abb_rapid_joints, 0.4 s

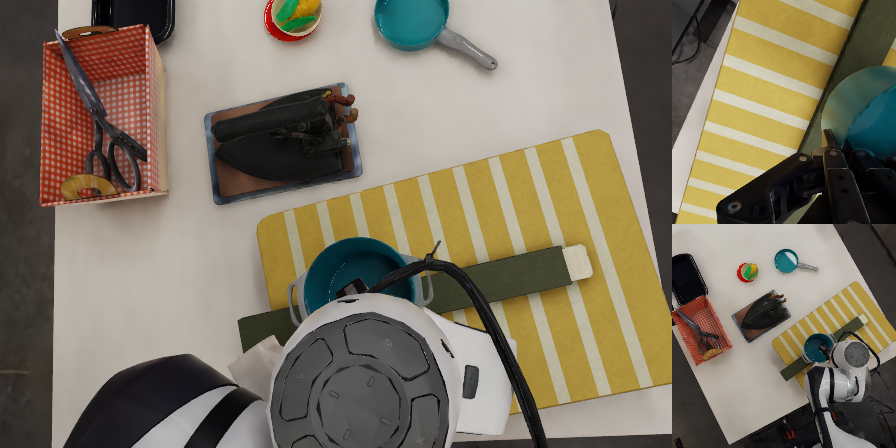R joints -15 -14 -8 -143 2 130 30, 416 -166 229, 3 4 -100, 81 58 5, 4. Camera 441 -209 784, 16 18 -97, 3 -98 -18
MoveAbsJ [-15.4,-13.8,-7.6,-142.5,1.8,129.7,30.5], vmax, fine, tool0;
g_MoveTo 4.0;

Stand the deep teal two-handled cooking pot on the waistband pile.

MoveAbsJ [-16.9,-9.6,-9.8,-142.9,1.0,135.0,27.4], vmax, fine, tool0;
g_MoveTo 0.0;
